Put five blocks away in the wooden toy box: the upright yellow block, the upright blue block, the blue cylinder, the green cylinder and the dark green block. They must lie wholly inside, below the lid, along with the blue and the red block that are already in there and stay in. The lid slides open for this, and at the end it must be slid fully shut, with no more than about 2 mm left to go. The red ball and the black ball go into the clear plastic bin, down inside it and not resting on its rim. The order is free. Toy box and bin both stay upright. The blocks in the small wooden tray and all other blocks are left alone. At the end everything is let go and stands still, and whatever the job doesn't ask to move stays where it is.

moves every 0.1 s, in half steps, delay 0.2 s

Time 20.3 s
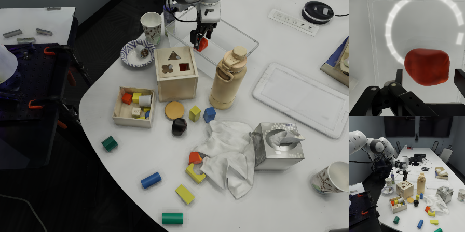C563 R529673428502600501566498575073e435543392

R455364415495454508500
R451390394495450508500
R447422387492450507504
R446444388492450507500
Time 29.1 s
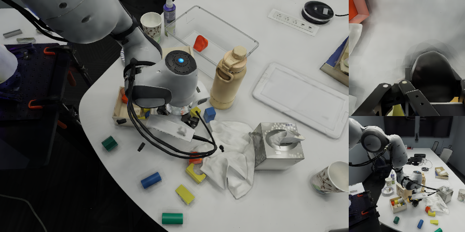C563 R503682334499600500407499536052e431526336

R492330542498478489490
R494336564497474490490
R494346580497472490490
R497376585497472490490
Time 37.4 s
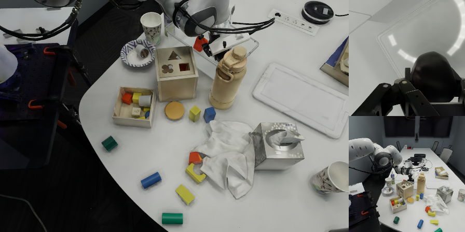C563 R549680416526596508408528472056e441557372

R502506496499498494500
R499506498
hold
hold
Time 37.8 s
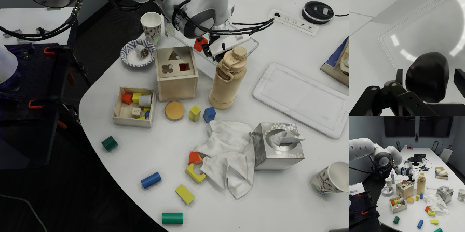C563 R550680415529595509409530471072e441558372

hold
hold
hold
R501498497
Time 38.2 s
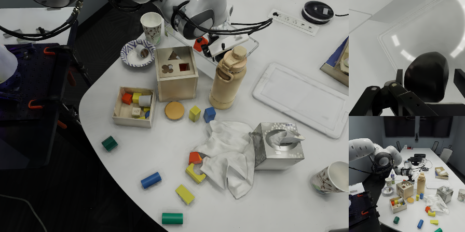C563 R550681416530595509410531470072e441558372

R501496497
hold
hold
hold
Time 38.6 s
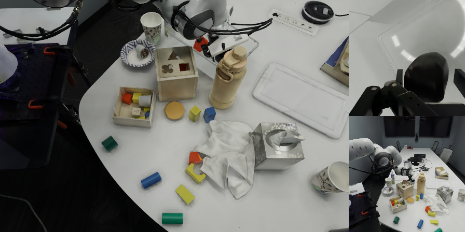C563 R550681415530595509409531471072e441558372

hold
hold
hold
hold
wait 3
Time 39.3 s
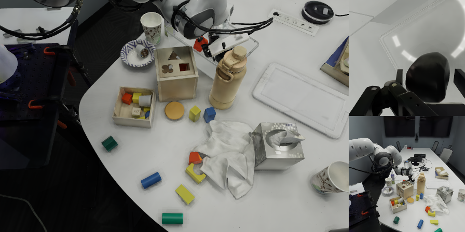C563 R550680415530595508410531471072e441557372

R485472497
R472444496
R466402494
R463370492
R451358476498504508490
R435358461497506515490
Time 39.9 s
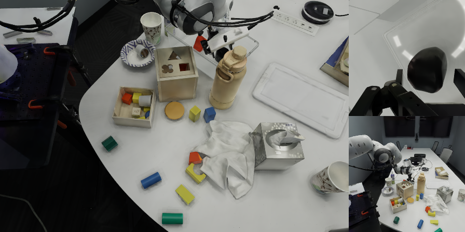C563 R549673416531595508410532471072e440549371

R414380441497508523472
R399398432497510527480
R394426430498510529462
R394446435500510528472
